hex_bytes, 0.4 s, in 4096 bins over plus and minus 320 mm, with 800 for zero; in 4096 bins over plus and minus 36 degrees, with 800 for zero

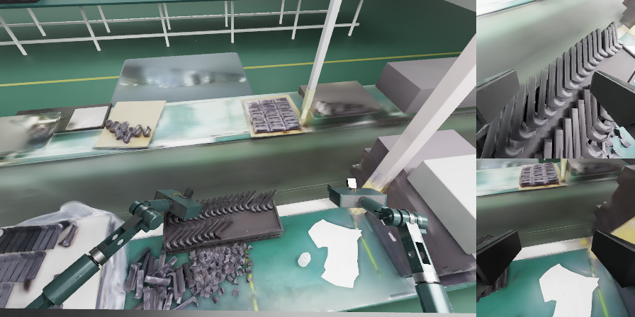R 406 734 494, -1 65 76, 100 1 1, 80. L -156 796 472, 46 72 52, 83 -14 -54, 80. Base. Camera 1003, 1 75 66, 100 -1 0

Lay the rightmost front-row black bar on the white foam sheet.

80080080080080080000875EAB78E551B6B3A8D000800800800
